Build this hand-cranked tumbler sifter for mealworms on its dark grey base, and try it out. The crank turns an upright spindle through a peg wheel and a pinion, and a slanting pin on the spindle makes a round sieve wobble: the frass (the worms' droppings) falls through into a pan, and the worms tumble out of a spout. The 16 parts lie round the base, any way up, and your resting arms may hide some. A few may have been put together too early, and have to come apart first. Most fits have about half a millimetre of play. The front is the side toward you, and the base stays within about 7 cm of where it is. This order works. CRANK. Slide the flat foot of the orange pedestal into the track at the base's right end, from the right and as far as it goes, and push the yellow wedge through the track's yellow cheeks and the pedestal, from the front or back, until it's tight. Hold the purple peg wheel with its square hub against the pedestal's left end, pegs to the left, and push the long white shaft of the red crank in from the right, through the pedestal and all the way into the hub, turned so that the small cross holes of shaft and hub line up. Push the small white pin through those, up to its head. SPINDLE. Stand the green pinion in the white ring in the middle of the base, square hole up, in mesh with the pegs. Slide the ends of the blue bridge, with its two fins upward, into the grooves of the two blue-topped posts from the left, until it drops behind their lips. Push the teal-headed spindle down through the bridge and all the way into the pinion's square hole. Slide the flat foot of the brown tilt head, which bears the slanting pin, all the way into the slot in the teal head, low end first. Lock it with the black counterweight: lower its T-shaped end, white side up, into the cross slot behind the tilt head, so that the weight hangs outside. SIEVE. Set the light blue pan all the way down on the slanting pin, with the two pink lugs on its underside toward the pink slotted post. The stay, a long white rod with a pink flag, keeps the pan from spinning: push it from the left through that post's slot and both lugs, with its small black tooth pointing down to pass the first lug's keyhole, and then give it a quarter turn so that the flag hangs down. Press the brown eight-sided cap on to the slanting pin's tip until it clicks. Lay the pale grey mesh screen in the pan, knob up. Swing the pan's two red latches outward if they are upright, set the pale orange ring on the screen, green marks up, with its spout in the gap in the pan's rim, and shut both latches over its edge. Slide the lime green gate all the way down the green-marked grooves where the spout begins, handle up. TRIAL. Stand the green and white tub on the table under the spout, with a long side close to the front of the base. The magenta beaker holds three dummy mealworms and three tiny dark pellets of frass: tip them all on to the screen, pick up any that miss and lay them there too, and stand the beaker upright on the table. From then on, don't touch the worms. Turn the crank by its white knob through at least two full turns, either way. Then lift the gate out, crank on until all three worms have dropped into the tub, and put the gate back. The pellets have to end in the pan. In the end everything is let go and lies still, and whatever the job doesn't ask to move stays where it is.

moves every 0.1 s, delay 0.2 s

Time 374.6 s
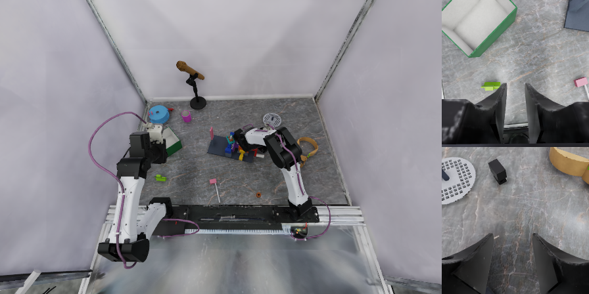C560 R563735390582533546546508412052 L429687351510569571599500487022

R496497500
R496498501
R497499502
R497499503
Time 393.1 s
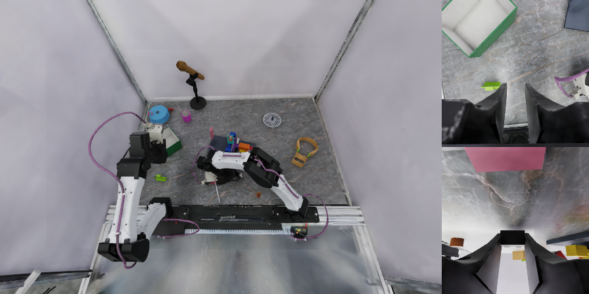C560 R510744346534594506486499599030 L429687351510569571599500487022

R498508500500500502490
R498506502501500502490
R498505502
R497504502
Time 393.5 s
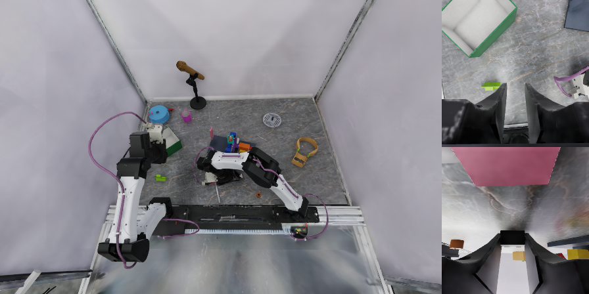C560 R510746346535594505486500599030 L429687351510569571599500487022

R497504501
R497504501
R497504501
R497504502
R497504501
R500500500500500500490
hold
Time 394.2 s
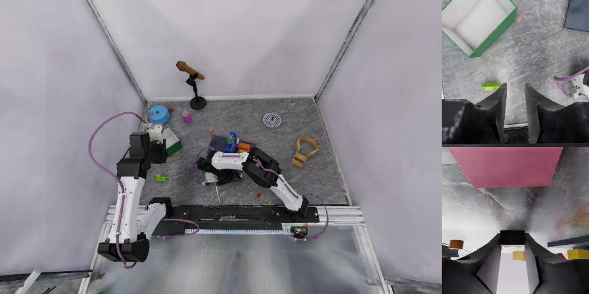C560 R510746346535594506486500599030 L429687351510569571599500487022

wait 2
R500500500500500500515
R500500500500500500515
R500500500500500500515
hold
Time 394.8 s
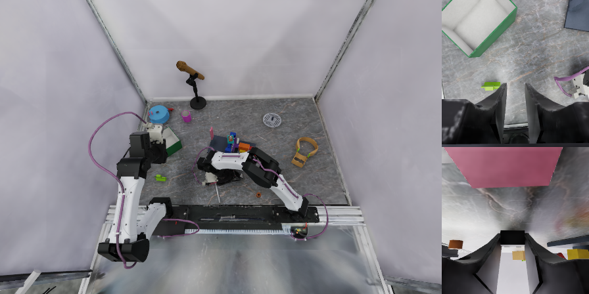C560 R511746346535593506486499599036 L429687351510569571599500487022

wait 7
R496493500500501501500
R492486500
R490478500499501503500
R487470499499501505500
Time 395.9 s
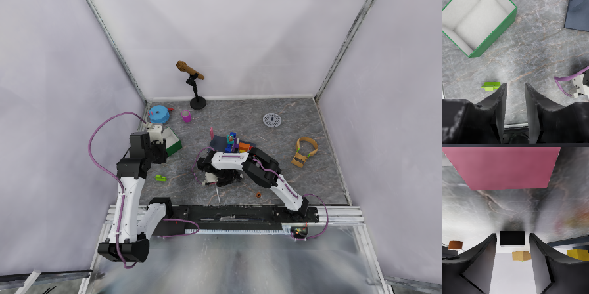C560 R511746346535593506486499599044 L429687351510569571599500487022

R493471498496502507500
R500472497494502508500
R500474499493502515500
R498476502493503522500
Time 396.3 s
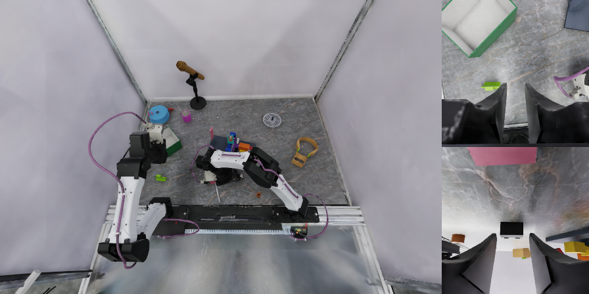C560 R509742346534594504487501599044 L429687351510569571599500487022

R500481503492502527500
R497487504493502531500
R493491504494500534508
R490493504495498536508
